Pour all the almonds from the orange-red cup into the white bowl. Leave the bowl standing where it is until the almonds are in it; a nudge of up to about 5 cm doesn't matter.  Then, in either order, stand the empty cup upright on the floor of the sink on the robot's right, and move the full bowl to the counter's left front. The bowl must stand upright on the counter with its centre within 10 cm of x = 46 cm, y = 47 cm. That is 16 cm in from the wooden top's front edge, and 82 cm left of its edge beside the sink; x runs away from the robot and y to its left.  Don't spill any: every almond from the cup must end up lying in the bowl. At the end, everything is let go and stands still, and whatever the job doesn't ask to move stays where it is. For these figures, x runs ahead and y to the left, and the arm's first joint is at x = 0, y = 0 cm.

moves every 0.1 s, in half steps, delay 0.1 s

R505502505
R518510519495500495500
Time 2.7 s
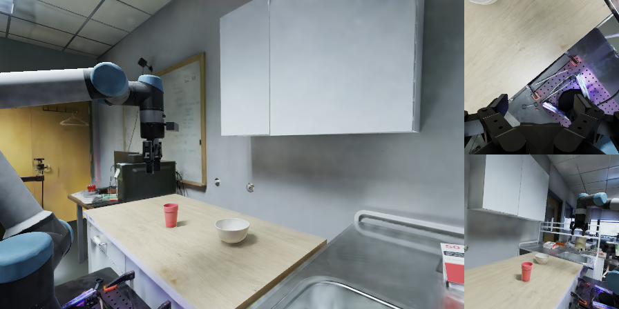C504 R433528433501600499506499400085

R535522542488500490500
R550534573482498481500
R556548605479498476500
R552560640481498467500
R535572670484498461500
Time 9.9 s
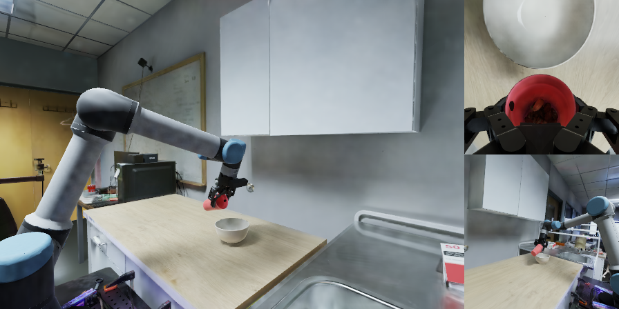C504 R484572497472592527430500429067

hold
hold
hold
hold
R502506498510500510490
R504512497521500520490
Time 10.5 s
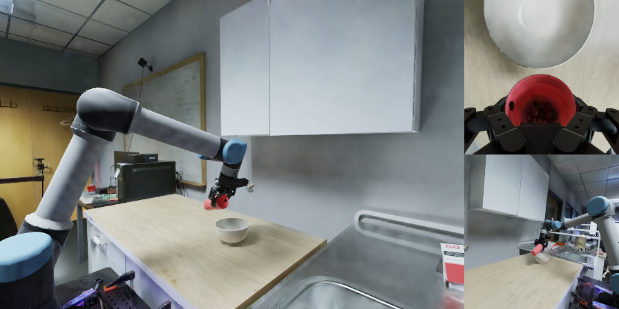C504 R484572497472592528429500429067

R507518494527500529490
R505520495527500529490
R507520494526500527490
R507518496526500525490
R505514497518500517490
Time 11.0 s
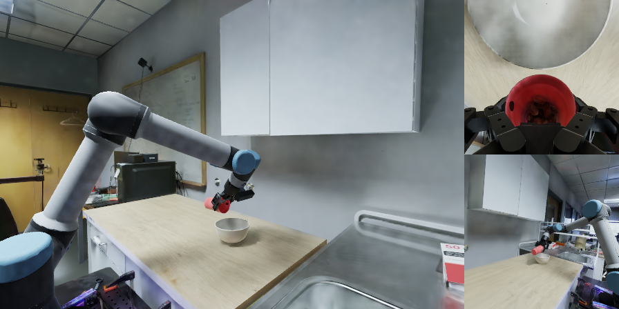C504 R485575497455577545429500429067

R505514495516500517490
R503512495518500517490
R503512495515500515490
R504506497515500515490
R505504497515500515490
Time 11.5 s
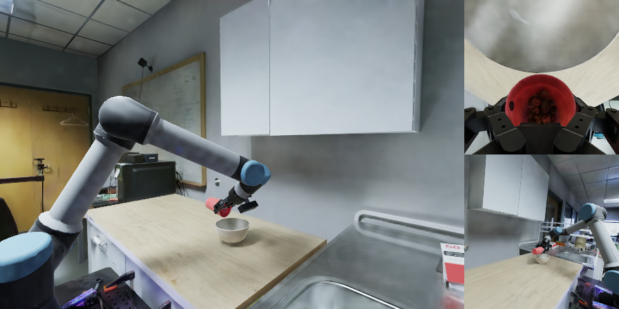C504 R486578496446564554429500429067

R507502496518500519490
R505498495516500517490
R505496495515500515490
R505498495515500515490
R507498496513500512490
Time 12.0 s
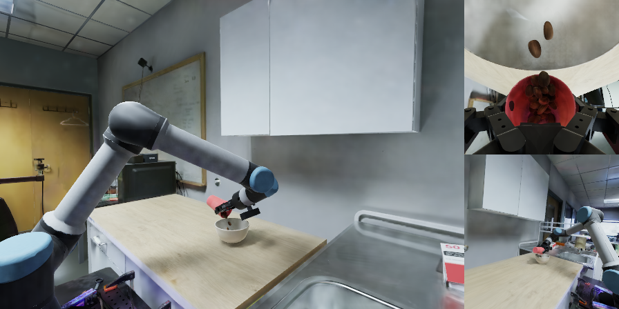C504 R487577495438549561429500429067

R507498496511500512490
R507496494508500509490
R505498495508500509490
R505498495508500507490
R505498497508500507490
